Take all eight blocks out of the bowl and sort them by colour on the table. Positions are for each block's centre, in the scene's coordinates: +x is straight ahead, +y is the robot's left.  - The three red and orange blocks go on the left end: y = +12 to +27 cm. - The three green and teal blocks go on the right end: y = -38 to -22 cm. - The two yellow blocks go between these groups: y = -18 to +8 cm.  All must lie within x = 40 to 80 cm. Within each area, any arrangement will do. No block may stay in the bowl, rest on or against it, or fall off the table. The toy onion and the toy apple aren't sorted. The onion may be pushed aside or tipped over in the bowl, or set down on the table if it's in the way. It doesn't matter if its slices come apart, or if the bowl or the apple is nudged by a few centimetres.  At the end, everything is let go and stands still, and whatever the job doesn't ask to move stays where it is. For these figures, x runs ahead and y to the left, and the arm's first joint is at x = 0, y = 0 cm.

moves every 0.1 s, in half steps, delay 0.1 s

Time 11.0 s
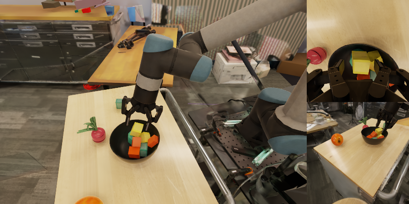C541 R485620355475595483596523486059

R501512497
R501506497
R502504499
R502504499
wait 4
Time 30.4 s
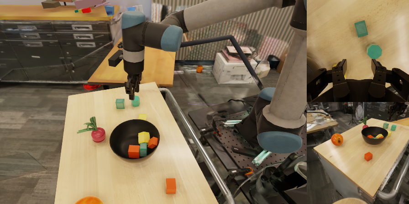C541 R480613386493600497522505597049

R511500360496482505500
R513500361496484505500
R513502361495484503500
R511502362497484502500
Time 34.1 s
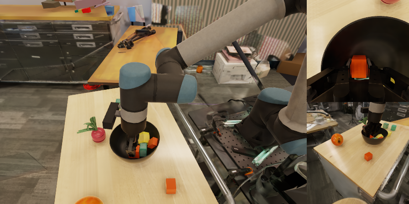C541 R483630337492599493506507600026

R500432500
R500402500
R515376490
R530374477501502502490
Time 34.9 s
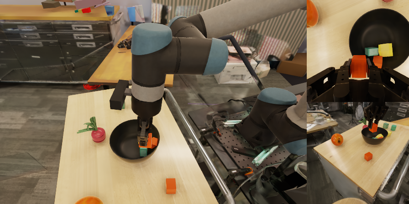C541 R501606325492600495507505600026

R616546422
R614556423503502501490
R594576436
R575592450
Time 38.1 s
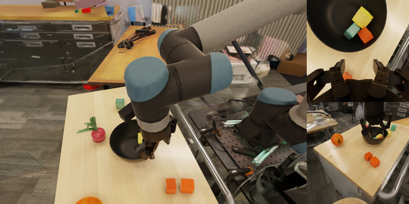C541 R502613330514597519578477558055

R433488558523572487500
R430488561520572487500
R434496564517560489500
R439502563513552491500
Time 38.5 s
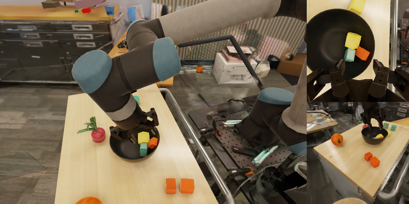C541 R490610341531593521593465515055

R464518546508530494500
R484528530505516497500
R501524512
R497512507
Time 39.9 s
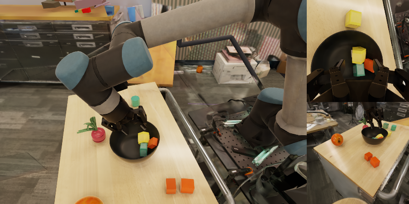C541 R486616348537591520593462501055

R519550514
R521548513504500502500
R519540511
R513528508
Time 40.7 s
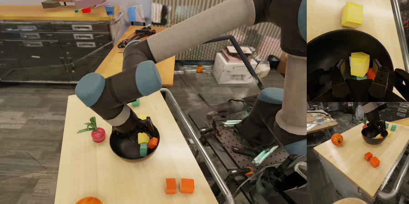C541 R491629351536591522593463500055

hold
hold
hold
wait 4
R500500500500500500460
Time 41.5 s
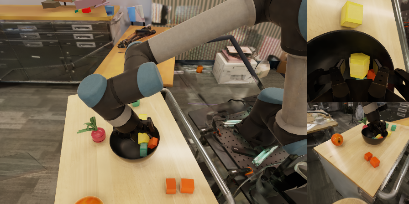C541 R491629351536591522593463500054

R500500500500500500460
R500500500500500500460
R500500500500500500463
R502500499500500500464
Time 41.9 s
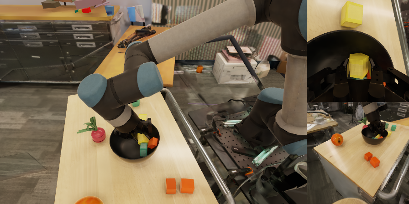C541 R491629351536591522593463500036

R502500499500500500464
R497488502500500500464
R492476503
R480442509497498499490
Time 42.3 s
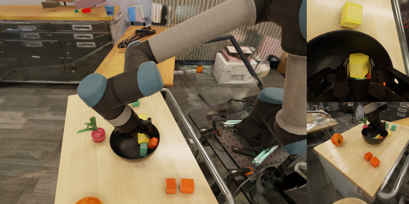C541 R490626351536591522593463500036

R471418515
R452398540490492500490
R442396561483486497490
R436422587478482496490
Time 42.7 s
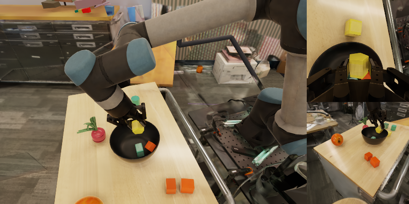C541 R482609360536592518592462509036

R435450597477482494490
R447516586479482495490
R455560569479482495490
R475604538482484495490
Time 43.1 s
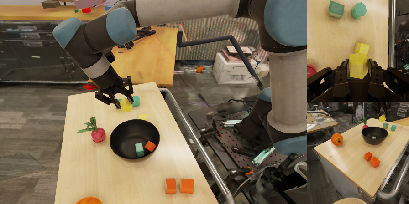C541 R473612374537592510589461524036

R485616520483488497490
R497598502491494497490
R498570501
R500540500
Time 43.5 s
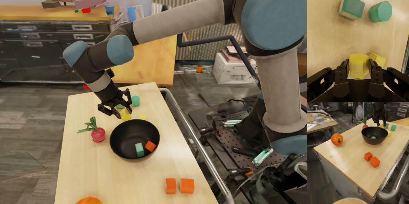C541 R472626376538592506587461530036

R500530500
R499516498
R499510498
R499506498
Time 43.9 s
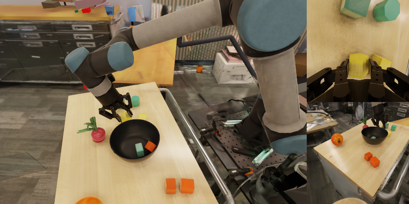C541 R472629376538592506587461530036

R499506498
hold
hold
hold
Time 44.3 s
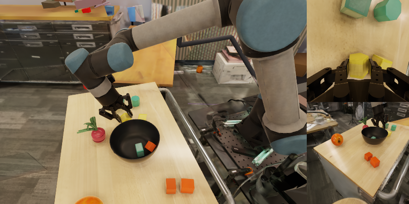C541 R472630376539592506587461530036

hold
R500500500500500500514
R500500500500500500514
R500498500500498500514
R500498500500498500508
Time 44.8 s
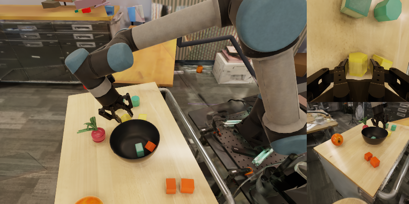C541 R472630376539592506587461530050

hold
hold
R496480498
R492462498
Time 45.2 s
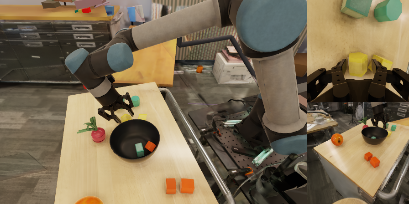C541 R472630376539592506587461530050

R490432492493480504500
R490414485487462509500
R499414467479436512500
R509426453477426513500
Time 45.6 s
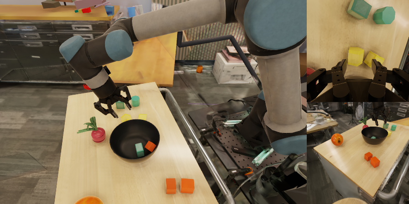C541 R470617374534594507580467550050

R524452438474418515500
R530470434474418515500
R535490433474416515500
R536498432474416515500
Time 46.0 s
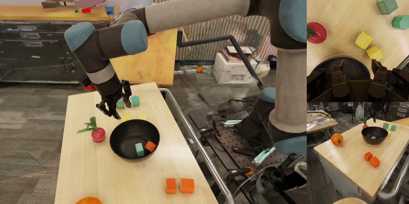C541 R475611361520598505539487591050

R538506431472416516500
R540510427474418515500
R542514426476424514500
R543514425477430513500
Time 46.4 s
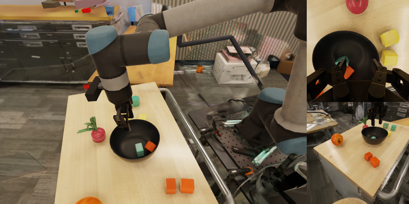C541 R481613349511599498495503600050

R536518442486454507500
R527520458493474504500
R513514479498494501500
R508506490
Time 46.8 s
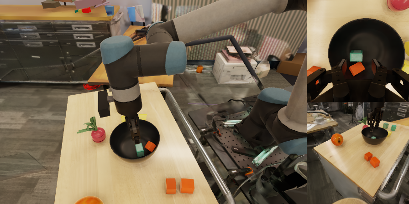C541 R486616341508599493474509596050

R503498498
hold
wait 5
R502510499
R502522499
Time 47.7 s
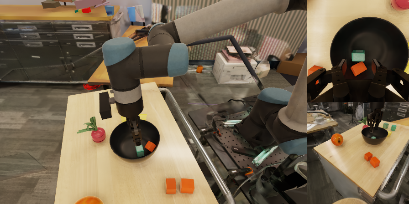C541 R487616341508599493474509596050

R503540498
R504552495
R504552495
R504544495
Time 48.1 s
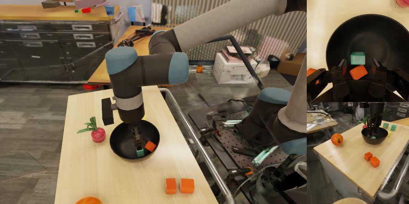C541 R487624340508599493474509596050

R503534498
R503530498
R502526499
R502526499
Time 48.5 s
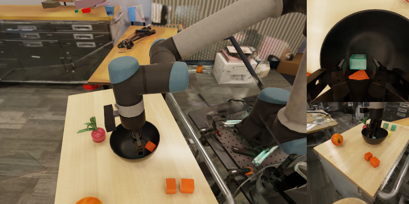C541 R488629340508599493474509596050

R502518499
R502510499
R501506497
R502506499
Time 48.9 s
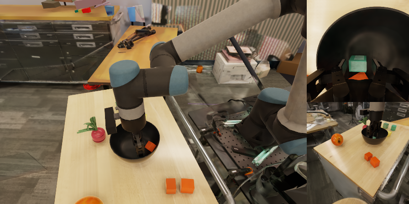C541 R488631340508599493474509596050

R500504500
hold
hold
hold
R498500501500500500460
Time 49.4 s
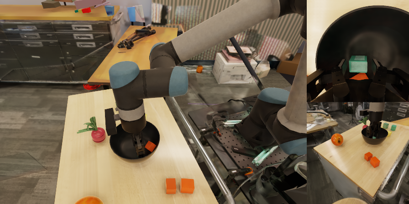C541 R488631339508599493474509596049

R500500500500500500460
R500500500500500500460
R500500500500500500467
R500500500500500500468
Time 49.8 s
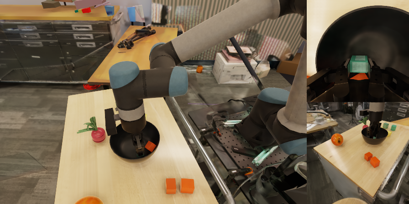C541 R488631339508599493474509596032

R500500500500500500468
R500486500
R500474500
R498436504
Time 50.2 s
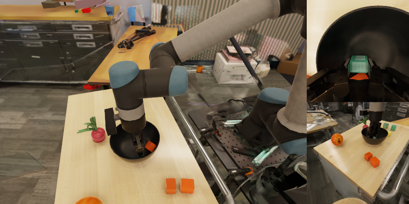C541 R488629339509599493474509596032

R494410506500504500490
R476390533499510503490
R459392557499514503490
R437428593499520503490
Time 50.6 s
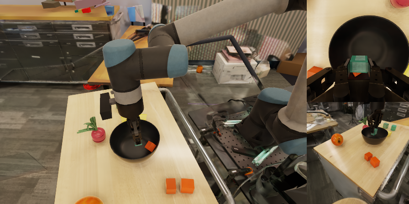C541 R484613344508599492479509597032

R424462609501522502490
R417498624501526502490
R417510621499526503490
R419520622499528503490
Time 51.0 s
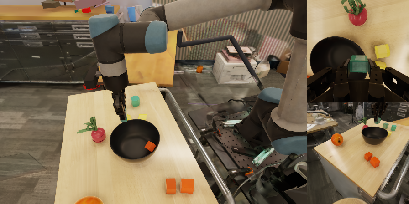C541 R468610368505599491496509599032

R417520621499526503490
R417528621500524500490
R419538620500524500490
R435566597500520500490
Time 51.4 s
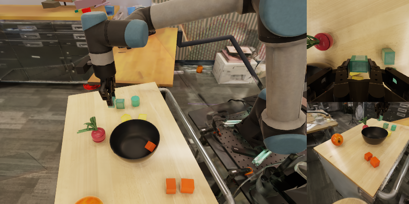C541 R455614387504599490509509599032

R449586575501516502490
R472578538501508502490
R488558518
R499534503
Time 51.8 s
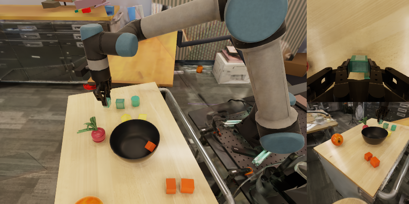C541 R449628396502600491516509598032

R501526502
R501512502
R501506502
hold
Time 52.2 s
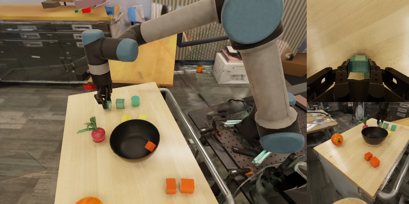C541 R449630396502600491516509598032

hold
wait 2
R501502502500500500517
R501502502500500500517
R501502502500500500517
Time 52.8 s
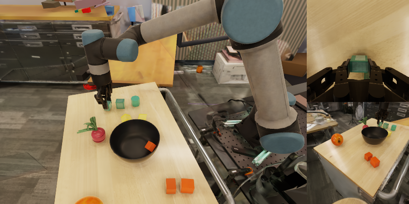C541 R449630396502600491516509598044

R500500500500500500509
hold
hold
R500480500
R501462502
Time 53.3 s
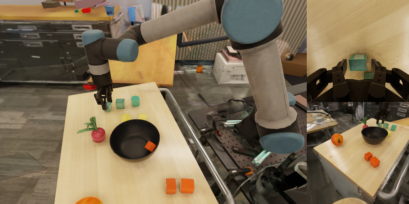C541 R449630396502600490516509598048

R510428486504506495500
R520408469508510490500
R542414433515520483500
R558436408519524478500
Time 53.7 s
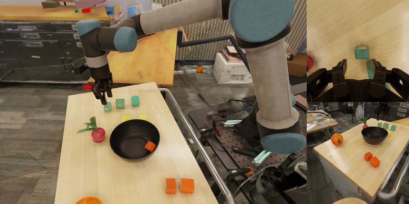C541 R454616389510599496525502597048

R568464389523530473500
R568476386524530472500
R568486386526532470500
R568488386526530470500
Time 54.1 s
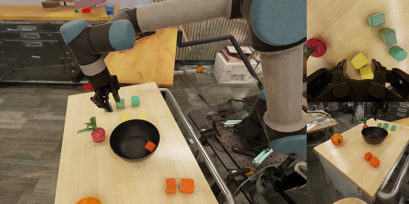C541 R465613371527596506540483590048

R568490386524530472500
R570492385523530473500
R571496387519526475500
R569500391517522479500
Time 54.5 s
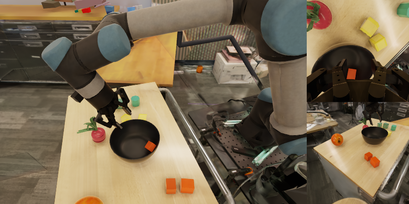C541 R478612351546588512551463577048

R553506418511512488500
R540510444506508494500
R519508475
R508500487
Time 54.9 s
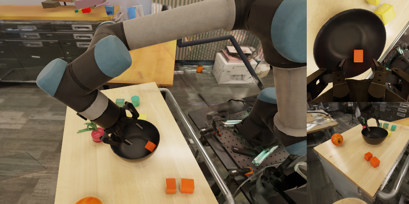C541 R486614340552584514553455572048

R501496497
R501496497
R501496497
R501494497
R501496497
R501496497
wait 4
R507510503500498500494
R512522504500498500494
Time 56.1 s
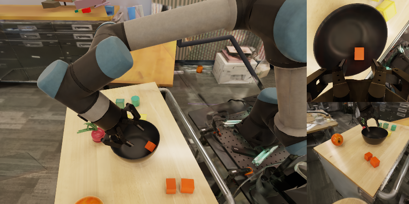C541 R487614339552585513553456572047

R524542508499496498495
R531554510496496498500
R532556512
R529550511
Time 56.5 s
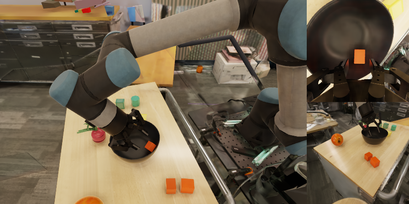C541 R492623341552584513551457574042

R520538508
R517528508
R512522507
R513520508
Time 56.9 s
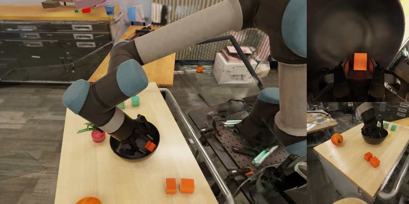C541 R495628341552584513551457574042

R507514507
R504506507
R501502504
R501502504
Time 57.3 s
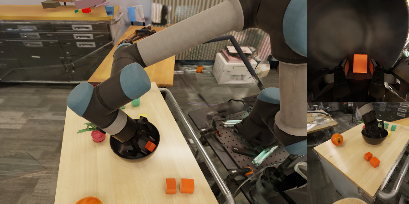C541 R496629342552584513551457574042

R501502504
R501502504
R499502503
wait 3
R501502502500500500460
R501502502500500500460
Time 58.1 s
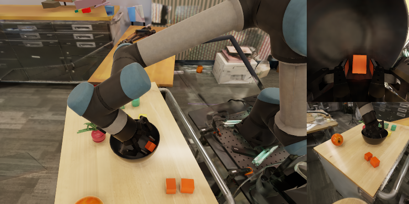C541 R496629342552584513551457574033

R500502500500500500461
R500500500500500500474
R500500500500500500474
R500500500499500498474
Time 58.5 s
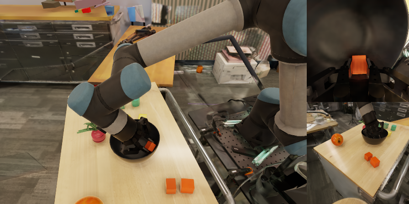C541 R496629342552584513551457574026

R500486500
R500474500
R499442496501500504490
R498418494501500509490
R494402470504498524490
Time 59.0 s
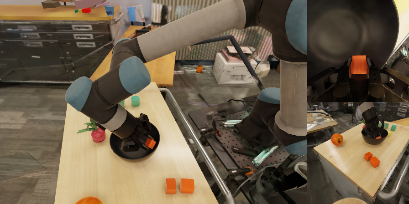C541 R496621342551585513552457574026

R493406450506498537490
R490438417507496553490
R490470403508496558490
R489506391510496561490
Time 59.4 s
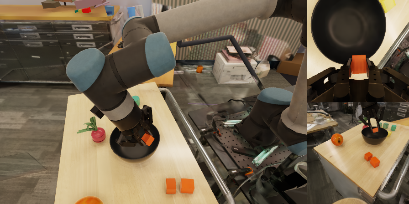C541 R494609330524595518561471574026

R491522393510498561490
R490542396508496562490
R491552400507496560490
R493570418509496552490
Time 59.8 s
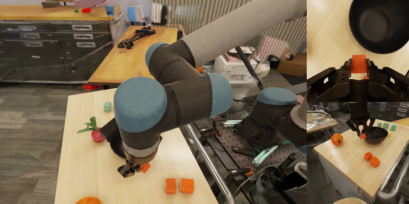C541 R491617309481595524567495574026

R495584436507498543490
R499576467504498524490
R502560484501500512490
R503538498
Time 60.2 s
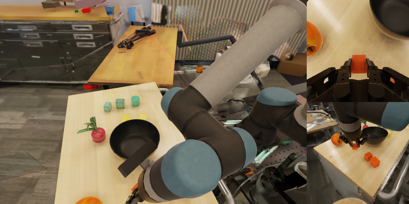C541 R490628303467591526566503575026

R503528498
R503514498
R503508498
R503506498
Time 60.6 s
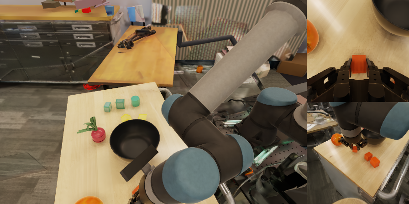C541 R491631303466591526567504574026

R502504499
hold
hold
hold
R500500500502500499516
